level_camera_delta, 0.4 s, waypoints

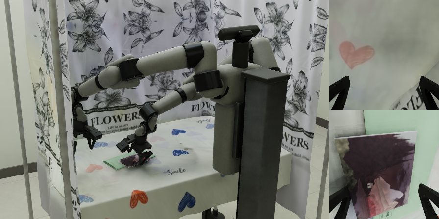R -128 795 1721, -22 94 26, -62 -35 71, 89. L -337 710 1602, 0 100 0, -65 0 -76, 89. Camera 824, 0 32 95, 100 0 0

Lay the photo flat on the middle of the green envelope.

R481494521500499500501 L500500500500500500501
